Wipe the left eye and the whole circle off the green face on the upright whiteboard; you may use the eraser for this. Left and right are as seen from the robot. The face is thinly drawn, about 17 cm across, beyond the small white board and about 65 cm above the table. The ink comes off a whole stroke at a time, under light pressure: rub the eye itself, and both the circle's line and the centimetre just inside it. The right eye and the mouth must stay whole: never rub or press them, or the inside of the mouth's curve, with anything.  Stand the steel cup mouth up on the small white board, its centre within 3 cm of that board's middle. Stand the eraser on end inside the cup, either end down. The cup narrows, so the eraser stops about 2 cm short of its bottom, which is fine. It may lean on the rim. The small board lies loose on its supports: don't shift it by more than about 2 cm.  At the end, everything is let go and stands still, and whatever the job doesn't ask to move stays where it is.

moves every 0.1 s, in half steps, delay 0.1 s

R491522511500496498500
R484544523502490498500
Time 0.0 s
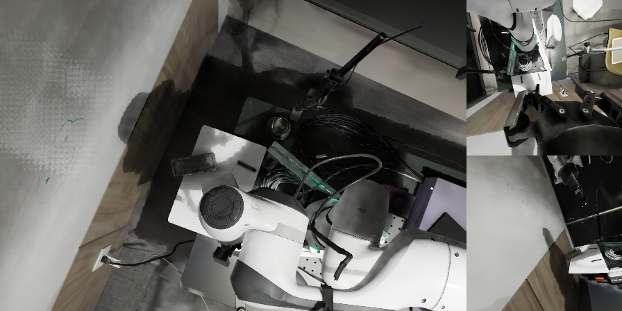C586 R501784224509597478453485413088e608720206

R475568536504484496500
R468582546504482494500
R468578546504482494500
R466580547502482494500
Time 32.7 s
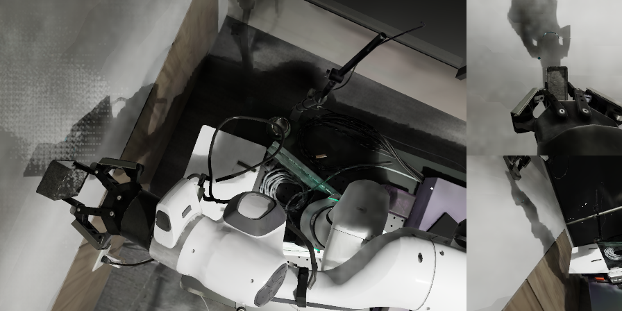C586 R435700251413528541457501410050e599715207

R520542405
R516542405
R515538417
R513532433
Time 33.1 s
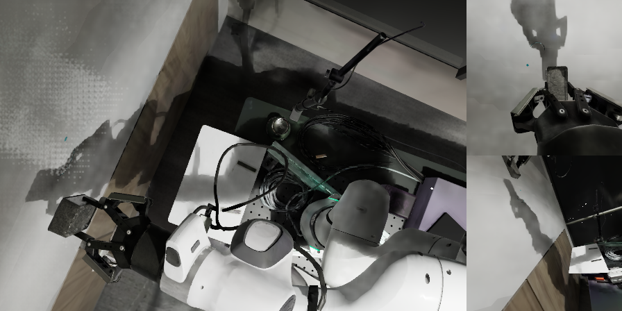C586 R436704238413529539459500409050e602717204

R512526447
R511520465
R508516471
R508514477
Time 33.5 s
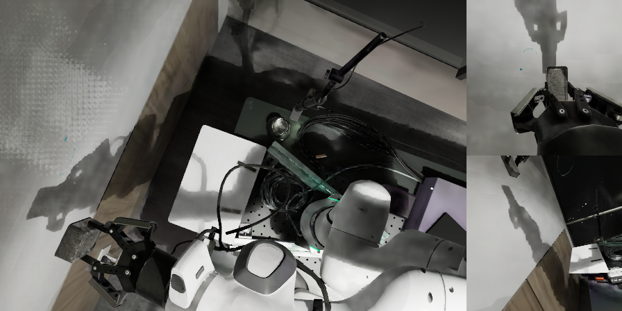C586 R437707231413529540459500409050e604719201

R506514476
R506514478
R504514478
R504512480
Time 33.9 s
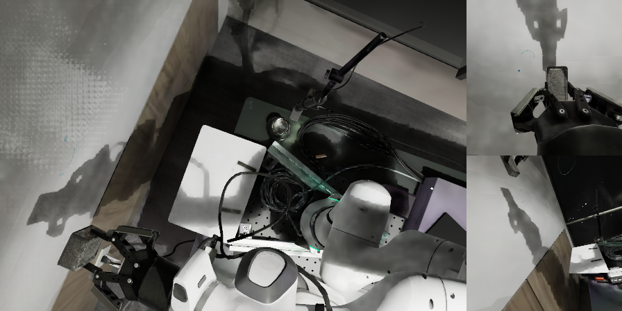C586 R438708227413529540459500409050e605720200

R504512480
R503510484
R505508488
R504508494
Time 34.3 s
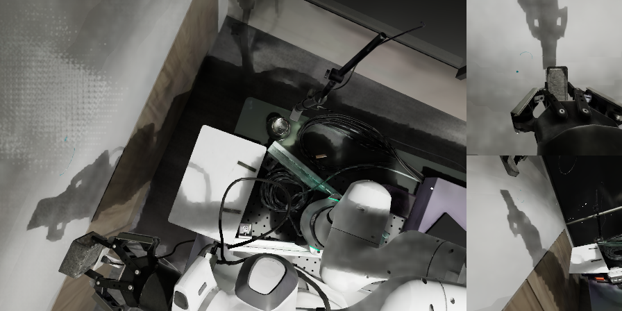C586 R438709225413529540459500409050e605720199

R504506496
R502506498
R502506498
R502506498
R502504498
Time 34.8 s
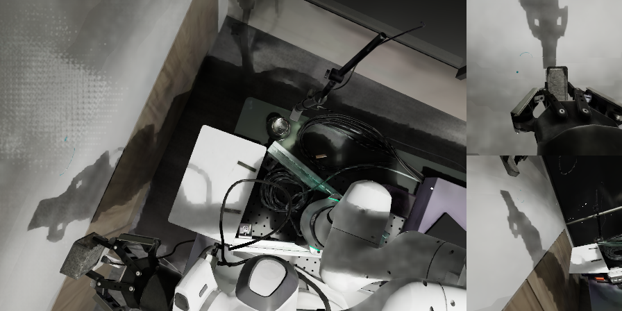C586 R438710225413529540458500409050e606721198

hold
hold
hold
hold
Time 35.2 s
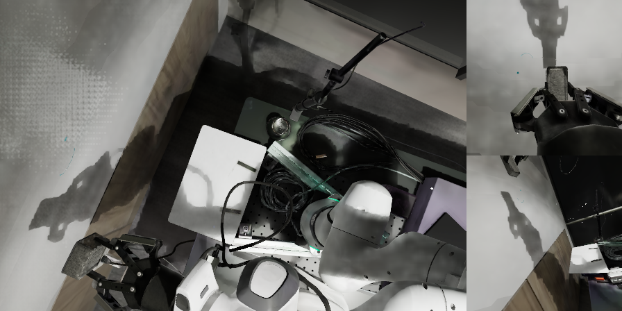C586 R438710225413529541457500410050e606721197

hold
R504524500499498490490
R510550503493498481490
R518576503490498473490
R522592502486496469490
R520588500486494471490
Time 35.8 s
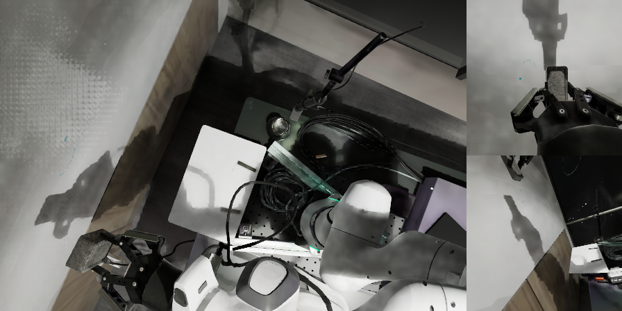C586 R440719226417539541456501410050e607721199

R520590500486494471490
R520594500486494469490
R522598500485496467490
R520600498485494467490
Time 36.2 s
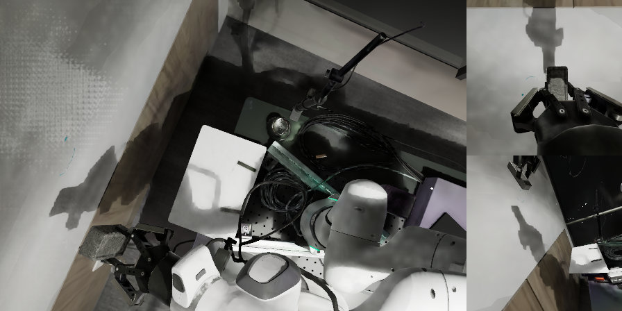C586 R445734228425555537457501410050e609721205

R520600498485494467490
R518600497485494467490
R518600497485494467490
R518600497483494467490
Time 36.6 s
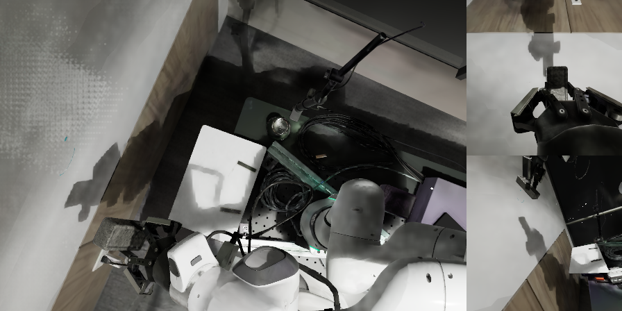C586 R448747228434567533457501410050e609720209

R516598499483494467490
R516600499485496465490
R516600499485496465490
R516600497485496467490
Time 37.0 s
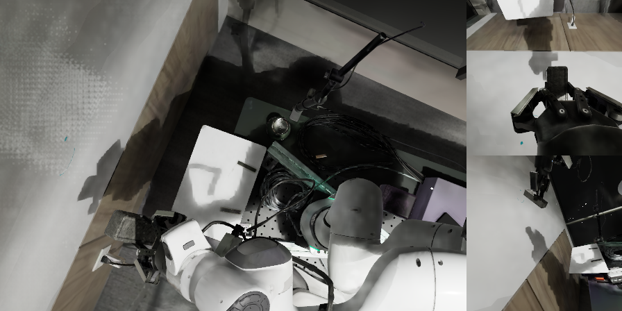C586 R452762230446580527458502409050e607718213

R516598495485494467490
R516600495485494467490
R516598495485496467490
R517600493484496469490
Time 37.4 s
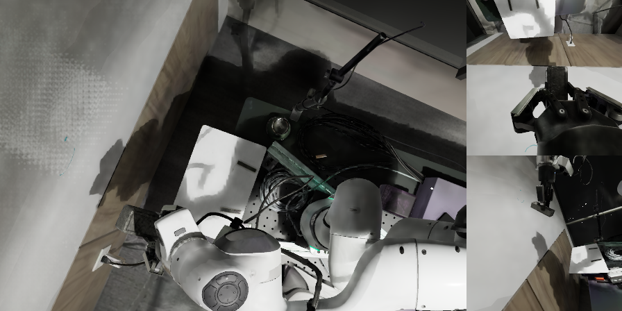C586 R456776230459589520459502409050e602715215

R517600493484496469490
R517602491486496469490
R511572493490496477490
R509572491490496479490
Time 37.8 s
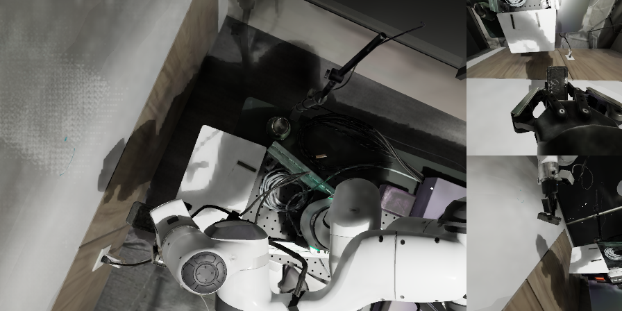C586 R459791230473595513459501409050e596712218

R511576489490498477490
R517588489488498475490e441480511
R511570491492498479490
R511574493492496479490
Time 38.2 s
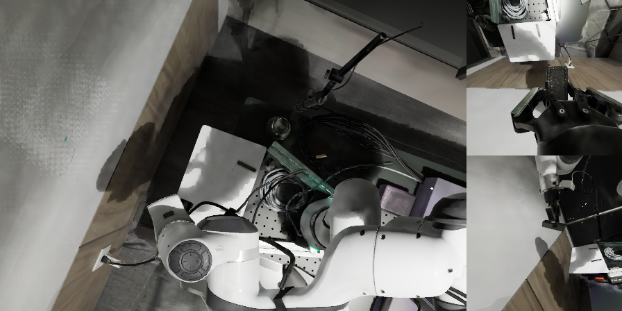C586 R462801229482598509460501408050e590710219

R510578497492498477490
R514590499490498475490
R510570501492498479490
R508574499492498479490
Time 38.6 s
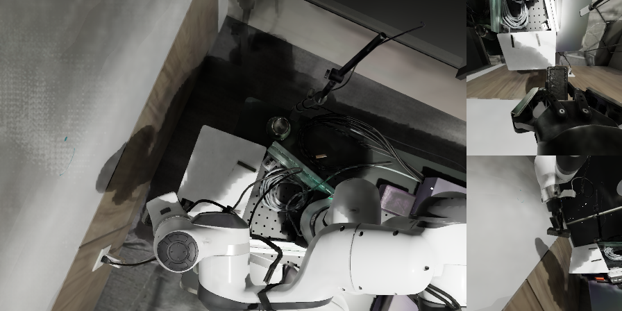C586 R464812228492600504460501408050e583708220

R508580497490498477490
R510590495490498475490
R506572496491498481490
R504576496492498479490
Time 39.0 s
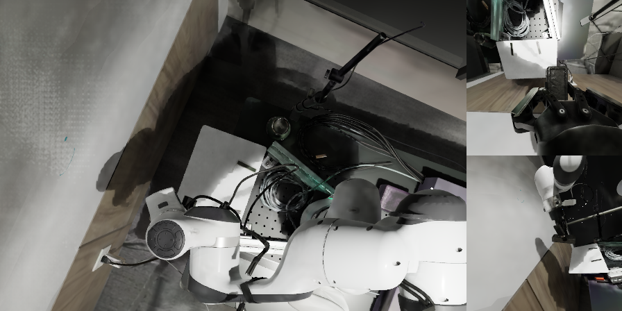C586 R468823228503600499461501408050e574707221

R502580496492498479490
R502590496490498477490
R494570498493498483490
R492576497493498481490
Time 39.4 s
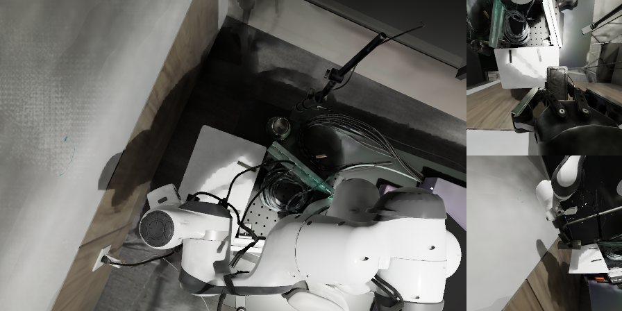C586 R471834227513599495461500408050e565706222

R492580495493498481490
R496588496492498479490
R494598498491498481490
R492600499493498483490
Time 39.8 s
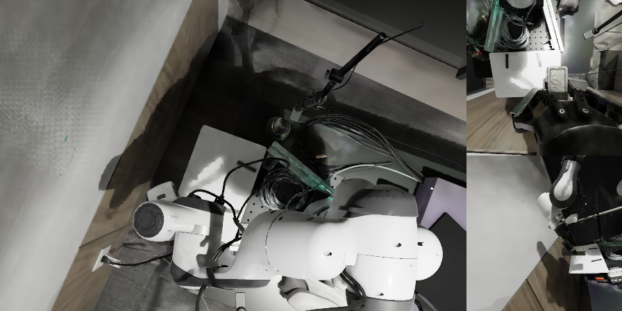C586 R474845226522597490461499408050e553708223

R490590501497498486490
R486580503499498490490
R484568503
R482558503
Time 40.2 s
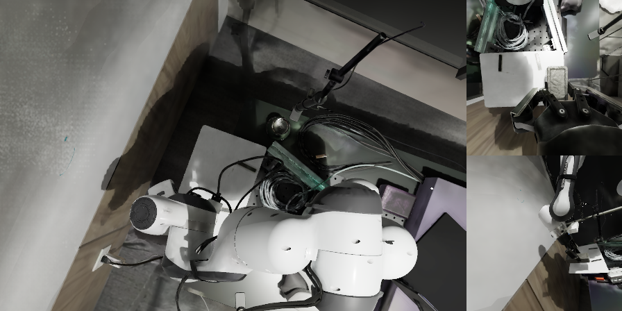C586 R474857226528595488461499408050e541710224

R484548503
R486536503
R486530503
R486528503
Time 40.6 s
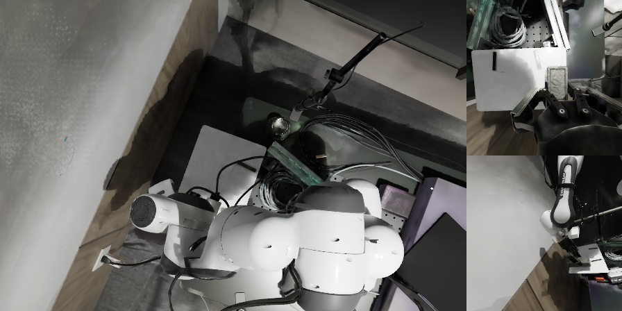C586 R474862226529595487461499408050e536712224

R486528501
R486530501
R486530501
R486526501
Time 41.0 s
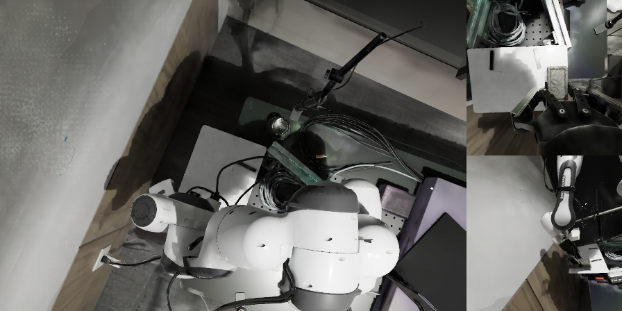C586 R474865226529595487461499408050e533713225

R486520501
R488516501
R488512501
R488510501
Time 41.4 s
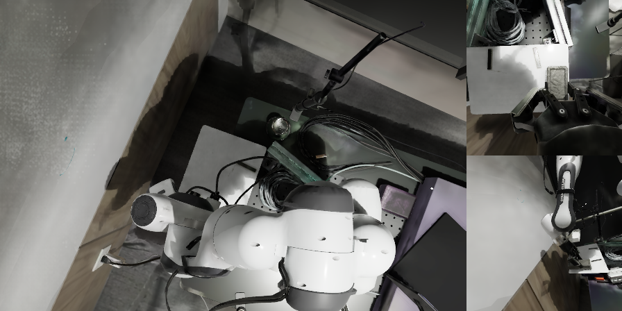C586 R474866226529595487461499408050e532714225

R488510501
R488510501
R490508501
R492508501
R496504502
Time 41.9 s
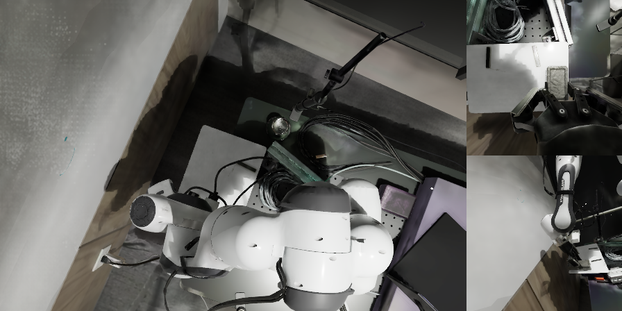C586 R473867226528595488462500408050e531714224

hold
hold
hold
hold
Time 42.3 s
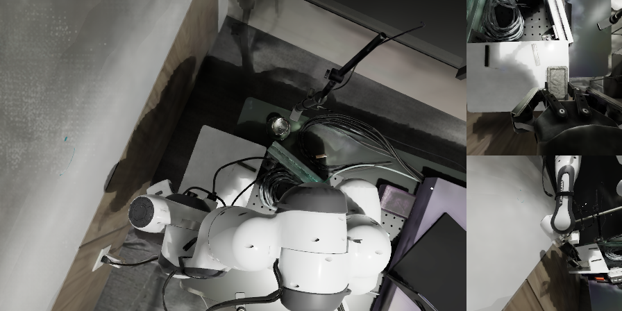C586 R472867226529595488462500408050e530715224

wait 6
R502498500500500500525
R502498500500500500525
R502498500500500500525
R502498500500500500517
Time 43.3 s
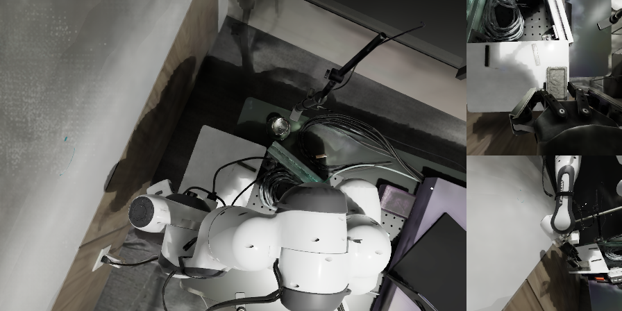C586 R472867226529595488462500408071e530714224

R502498500500500500508
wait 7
R506478502500502500500
R508456505500504500500
R515438513502514500500
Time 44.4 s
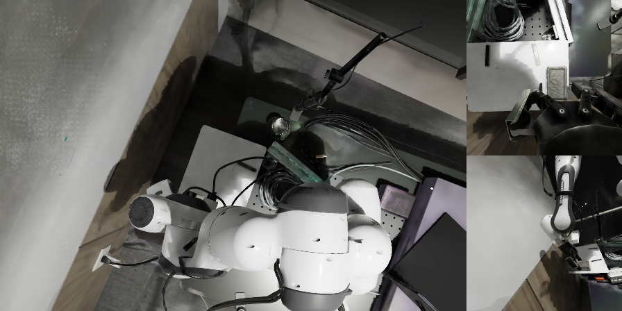C586 R472866226528595488462500408074e532714224

R522426524504522502500
R535434539506534504500
R546446548506542504500
R554460554506548504500
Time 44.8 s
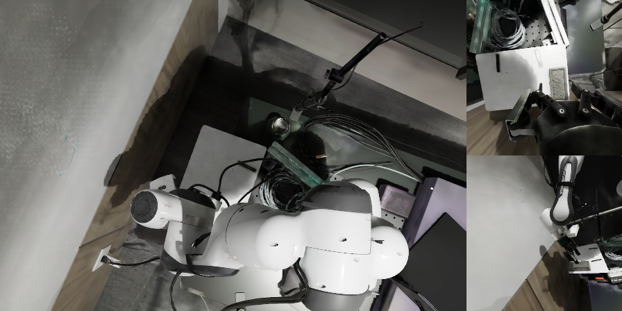C586 R474857231524596487450501414074e541710225

R558468555507552507500
R556472557507554507500
R552474556509554509500
R548476556509554511500
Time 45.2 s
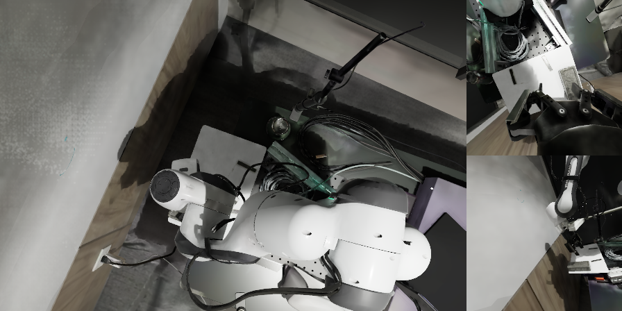C586 R483853239519597485429503430074e553708226

R546476556509554511500
R546476556509554511505
R546476558509556511505
R547480560509556511505
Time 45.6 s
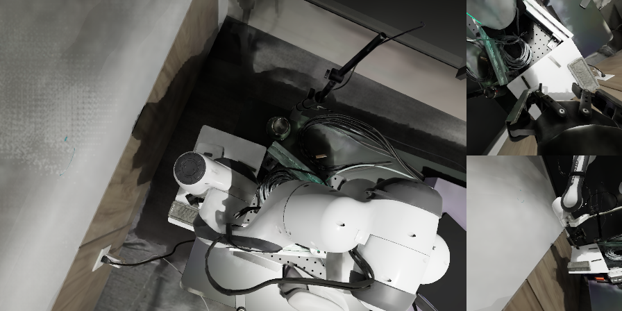C586 R490850248512598485413503451080e564707226

R549484560511556511500
R553492560509556507500
R555498561510556505500
R557504563510556505500
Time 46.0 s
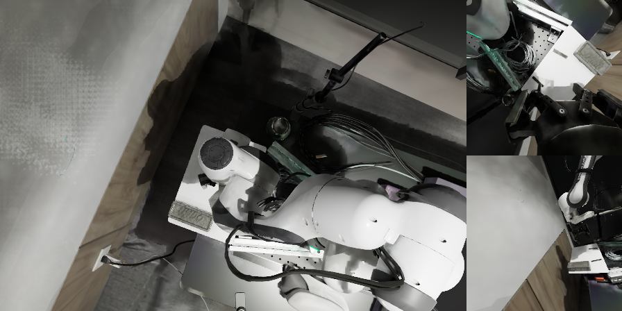C586 R498848257506599487403503477080e573707223

R559508565510556503500
R559510565508556503500
R559510565508556503500
R559510567508556503500
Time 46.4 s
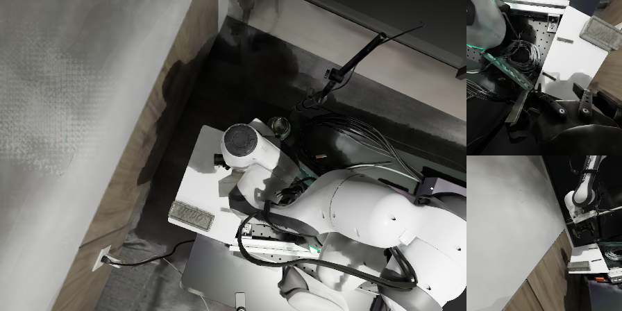C586 R507850266502599490400503505080e578707221

R559512567508556501500
R561512567508556501500
R561512569508556501500
R561512569508556501500
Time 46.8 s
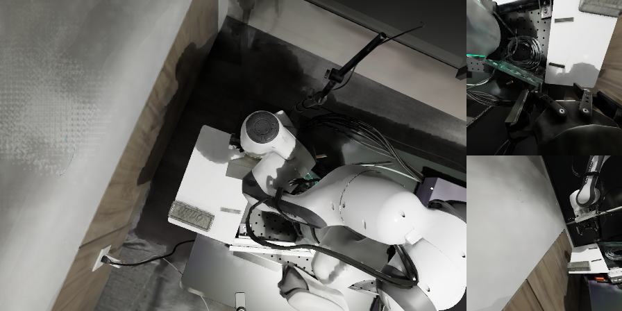C586 R516852275500600493405503532080e578707219

R561514569508556501500
R561518569508556499500
R557522565508552499500
R542522551506540498500
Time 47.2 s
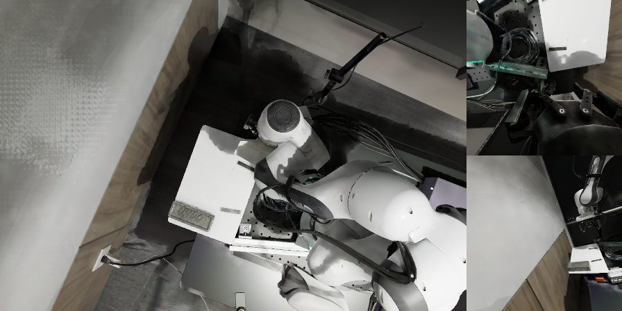C586 R526853285498600497419500558080e577707218

R537528543504534498500
R529530536502532496500
R529530534502530496500
R526528532502526496500
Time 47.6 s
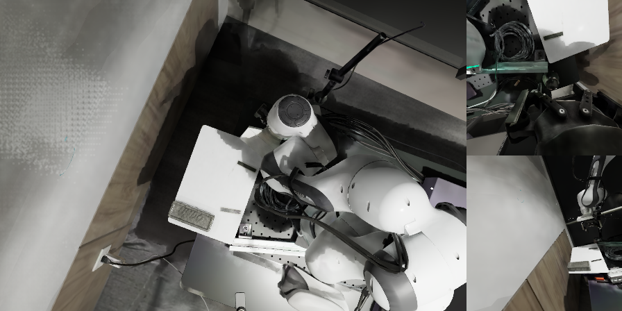C586 R530855288499600499428500569080e575707220

R518522528502518498500
R514520527500514498500
R512520525500512498500
R514522527500514498500
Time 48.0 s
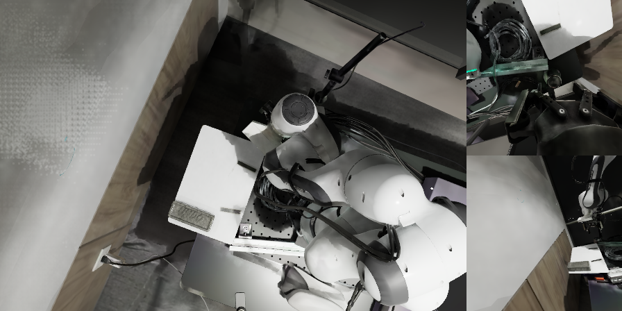C586 R532857289499600500433500574080e573707223

R514522529502516498500
R516524529502516498500
R512520527500512496500
R510516525500508496500
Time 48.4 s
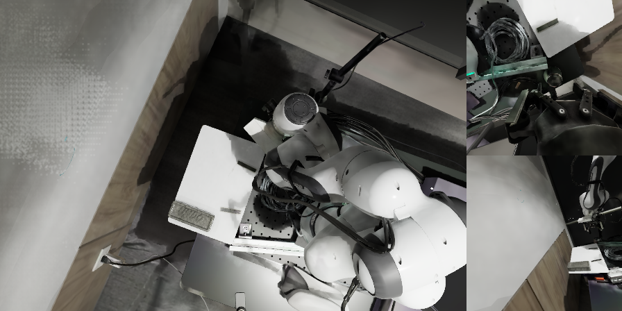C586 R533860290499600500438499578080e571707225

R506510523
R504508522
R502506522
R502506520
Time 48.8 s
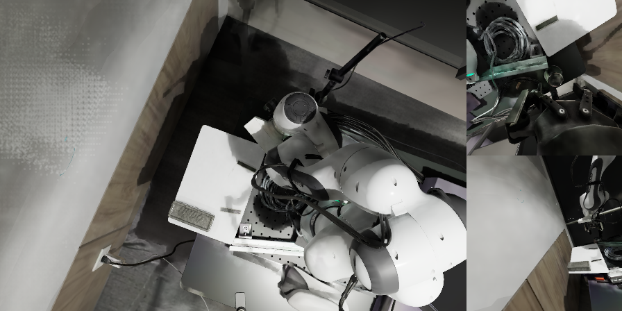C586 R534860291500600500439500579080e570707226

R503506518
R503506512
R502506506
hold
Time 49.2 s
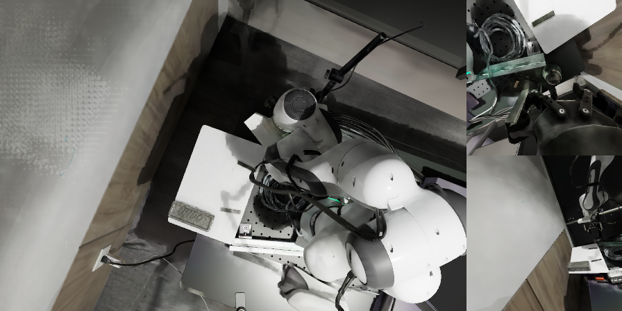C586 R534861293500600500439500580080e569707228

hold
R498498498
R498496498
R498496498
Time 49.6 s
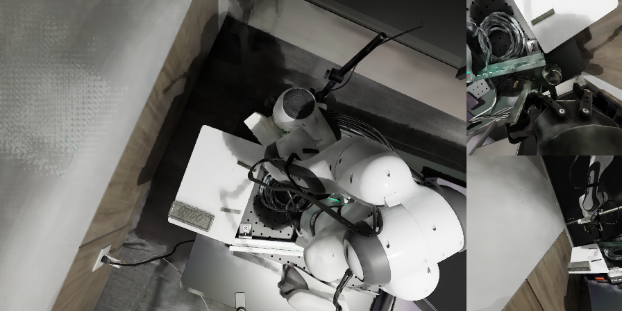C586 R534861293501600500439500579080e567707230

R498496498
R500496498
R500496498
R500496498
R500496498
R496520494
R493540487
R493548485
R495558486
R497558488
